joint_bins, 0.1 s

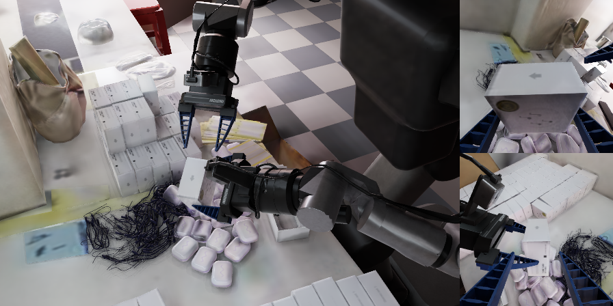R joints -58 -70 50 -119 102 -42 100, 426 -42 288, 38 65 -65, 82 -57 -9, 65. L joints -15 32 -27 -117 -142 -36 -113, 440 8 211, 66 -65 -36, -48 -74 46, 87. Camera 583 626 871, -23 -71 -67, -95 31 0

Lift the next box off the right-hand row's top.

128 129 128 128 128 128 128 166 128 128 128 128 128 128 128 211
